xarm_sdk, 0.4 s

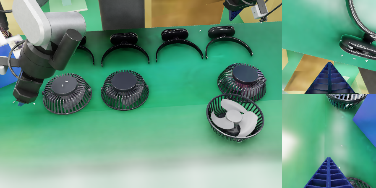R 456 -312 40, 1 -60 -80, -100 1 -2, 3. L 107 387 41, -20 -4 -98, 34 -94 -3, 2. Camera 972 -6 624, -67 4 -75, 7 100 -1
right.set_servo_cartesian([456.3, -312.3, 40.3, -178.9, -36.9, -91.1])
right.set_gripper_position(24)
left.set_servo_cartesian([107.0, 386.8, 40.9, -178.3, 11.7, 20.0])
left.set_gripper_position(19)

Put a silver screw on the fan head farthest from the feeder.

right.set_servo_cartesian([441.1, -228.3, 66.8, -180.1, -30.6, -89.0])
right.set_gripper_position(0)
left.set_servo_cartesian([206.8, 373.5, 64.0, -177.7, 7.0, 35.4])
left.set_gripper_position(0)
